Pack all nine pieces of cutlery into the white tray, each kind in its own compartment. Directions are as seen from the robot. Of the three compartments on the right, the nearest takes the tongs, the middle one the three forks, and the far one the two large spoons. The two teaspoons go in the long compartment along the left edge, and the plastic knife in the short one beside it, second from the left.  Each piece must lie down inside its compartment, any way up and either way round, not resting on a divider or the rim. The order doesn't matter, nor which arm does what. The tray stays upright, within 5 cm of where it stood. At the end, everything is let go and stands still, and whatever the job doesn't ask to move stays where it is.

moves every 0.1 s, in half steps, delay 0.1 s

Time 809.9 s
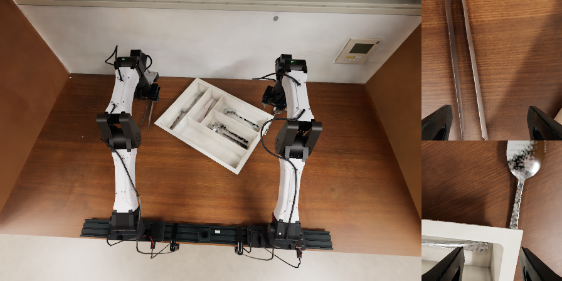C564 R564682378499599512586506449043 L432687397504598518598500479059

R548494517508530495500 L462460504508490501500
R539500512506520495500 L471470507508492501500
R529502507504512496500 L481476508508496501500
R525504505502508496500 L485486508506496501500
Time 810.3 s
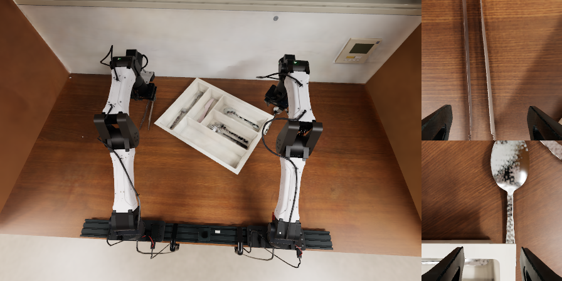C564 R568684380501599513579507440043 L428687397503598518599500483059

R524510500498506496500 L485494508
R526514499496506496500 L484500504
R526512501498506496500 L486506501500498502500
R527502507502506496500 L486504497
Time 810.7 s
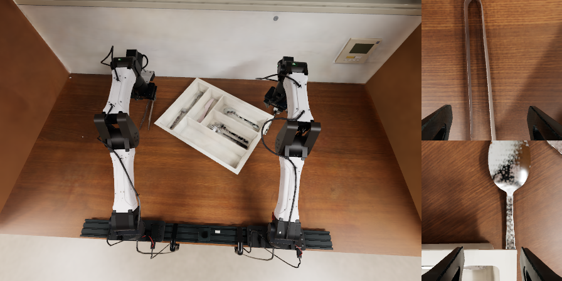C564 R568688380501600510579506439043 L428688399503598520599500483059

R527492507506506495500 L484494500
R527488507506504495500 L486496499
R526486501504504496500 L484496500
R524482500504504496500 L484496500
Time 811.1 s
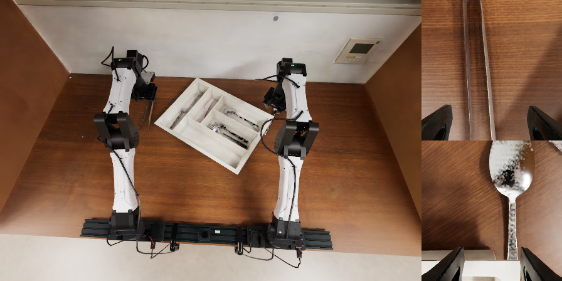C564 R568689381501599510579506439043 L428688399503598520599500483059

R526482501504504496500 L484496500
R526482501504504496500 L484496500
R522482504506504495500 L486496499
R514492503 L490496501
